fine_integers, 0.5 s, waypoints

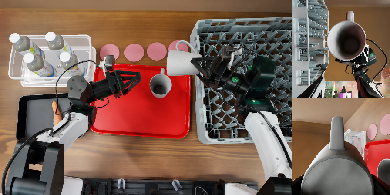R 402 -133 249, 49 85 -20, 1 -23 -97, 67. L 370 53 222, 35 -94 0, 2 0 100, 37. Camera 145 5 880, 23 2 -97, 2 -100 -2
40173,-13330,24913,-17598,3553,-4711,6734,36981,5268,22240,15522,2979,2628,3729

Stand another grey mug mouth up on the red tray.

36660,-9119,25254,-14917,3537,-2894,2664,36975,5269,22242,15525,2987,2620,3820
